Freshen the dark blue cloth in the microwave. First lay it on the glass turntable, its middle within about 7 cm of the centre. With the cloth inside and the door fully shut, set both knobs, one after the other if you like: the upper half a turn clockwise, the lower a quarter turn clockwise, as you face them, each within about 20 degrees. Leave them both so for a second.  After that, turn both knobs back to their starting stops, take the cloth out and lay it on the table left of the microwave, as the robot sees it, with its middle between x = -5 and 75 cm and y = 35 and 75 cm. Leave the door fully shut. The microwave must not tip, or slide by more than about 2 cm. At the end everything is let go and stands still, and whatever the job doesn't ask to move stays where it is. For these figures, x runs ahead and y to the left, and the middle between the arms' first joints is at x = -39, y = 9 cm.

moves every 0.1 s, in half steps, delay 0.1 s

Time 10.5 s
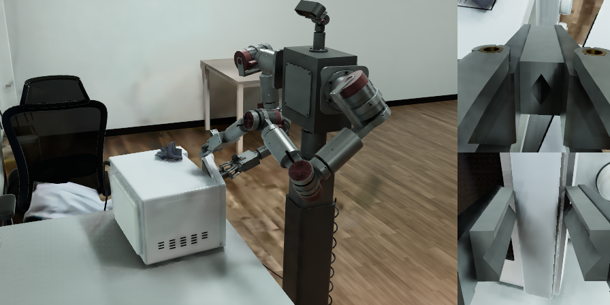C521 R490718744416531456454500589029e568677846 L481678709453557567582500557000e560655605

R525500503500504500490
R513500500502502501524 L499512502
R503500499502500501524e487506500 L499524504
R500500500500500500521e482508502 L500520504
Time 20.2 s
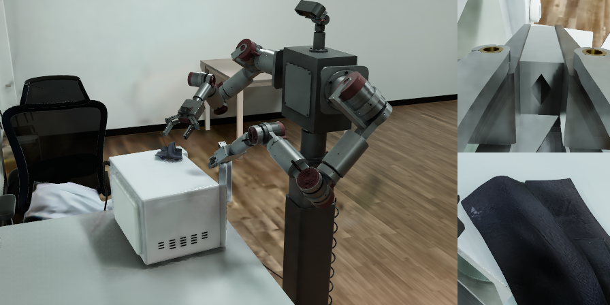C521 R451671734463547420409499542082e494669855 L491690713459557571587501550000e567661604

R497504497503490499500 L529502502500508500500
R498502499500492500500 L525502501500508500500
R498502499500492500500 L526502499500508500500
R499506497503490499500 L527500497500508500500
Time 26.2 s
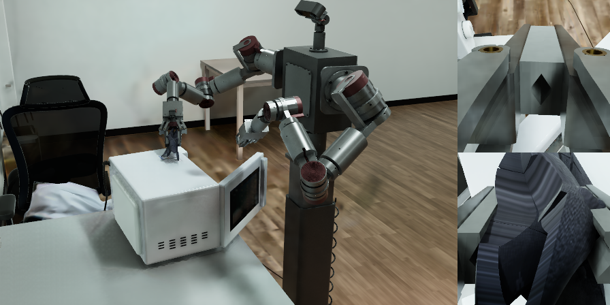C521 R452676729507556418400501492037e479659845 L518667707478557579597501526000e566650592

hold
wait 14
R498488499
R496474500
R494468500
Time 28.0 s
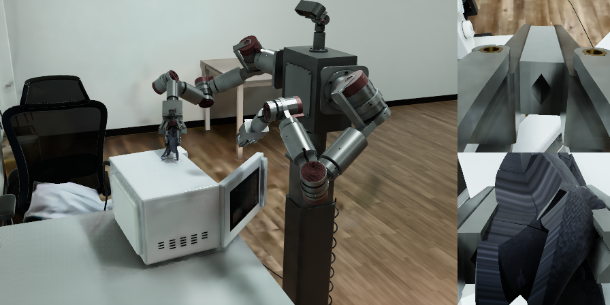C521 R451673730507557418400500492037e478658845 L518667707478557579597501526000e566651592

R494468500
R498480499
R498492499
hold
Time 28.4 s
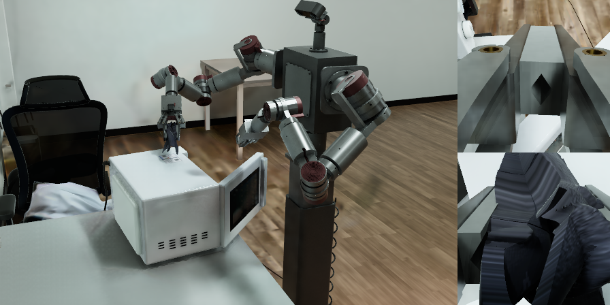C521 R451669730507556418400500492037e476656844 L518667707478557579597501526000e566651592

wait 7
R509504499498498499490e509508505
R534514500494494498490e521522508
R566526501492488497490e538538514
R592532504489484496490e553550518
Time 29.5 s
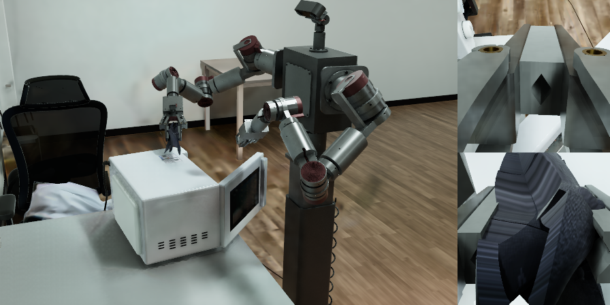C521 R455671730509555417401500489037e479659846 L518667707478557579597501526000e566651592

R605532509487484495490e569558521
R613530516486484493490e582558526
R611524522484486492490e589554531
R599516526483492494490e594546535
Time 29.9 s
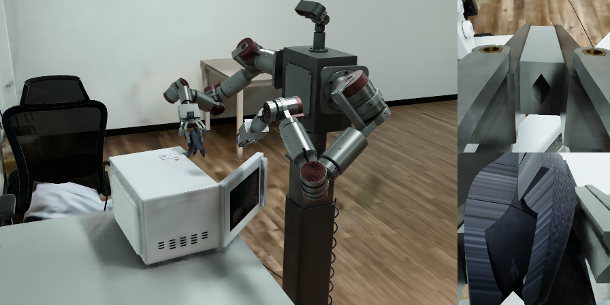C521 R479676733522543413403500476037e495670851 L518667707478557579597501526000e566651592

R586510527485496494490e594538535
R569506528487498495490e581526530
R549504524491498497490e564516524
R530502516e539508515
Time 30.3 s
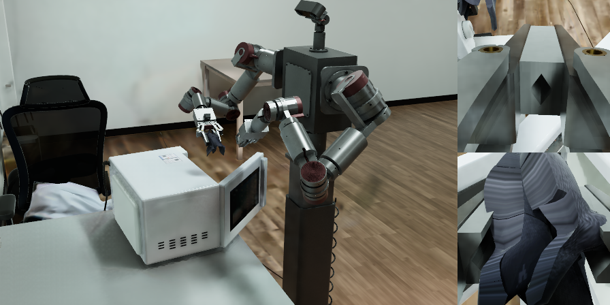C521 R493677738525534409404500474037e510676856 L518667707478557579597501526000e566651592

R512502507e517504506
hold
hold
hold
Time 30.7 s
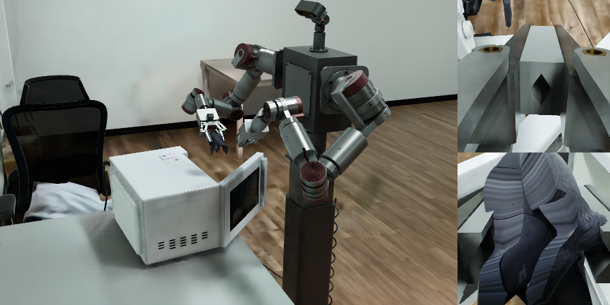C521 R494676739525533409404500473036e513677857 L518667707478557579597501526000e566651592

hold
hold
hold
hold
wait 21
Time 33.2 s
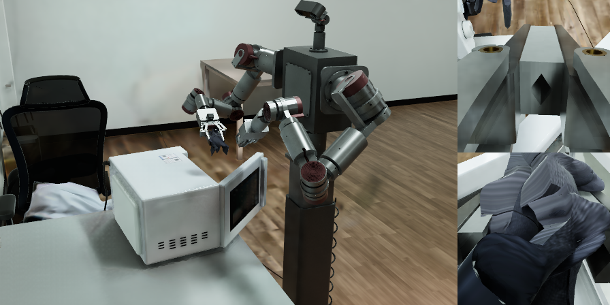C521 R494677739525533409404500474036e513677857 L518667707478557579597501526000e566651592

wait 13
R499506497501502498490e504502501
R498520495505504498490e504502501
R495540492512508496490e504502501
R492556488517512494490e502502501
R488570487522516493490e502502501
R483582487525520495490e502502501
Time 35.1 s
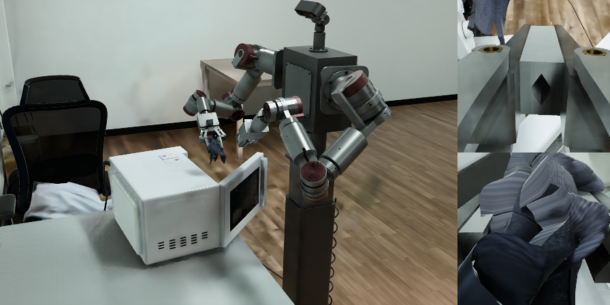C521 R492688737519543412402508483035e514678858 L518667707478557579597501526000e566651592

R480588490527524495490e504502501
R477590492525526496490e503502503
R474588495523528500490e505502504
R471582498520528503490e505502504
